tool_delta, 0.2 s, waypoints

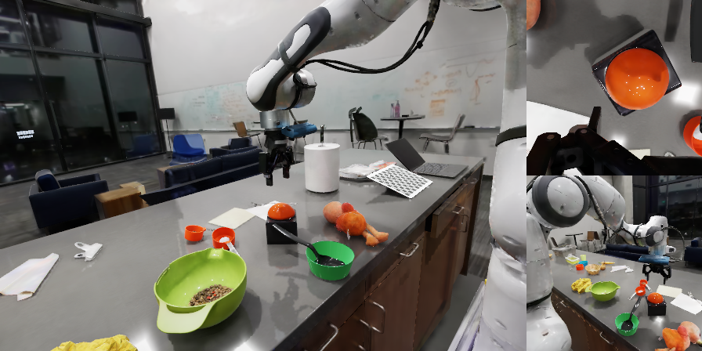R 32 225 763, 0 100 0, -61 0 -79, 88. Camera 413, -2 25 97, 100 7 0

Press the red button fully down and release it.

R501500500500500500500
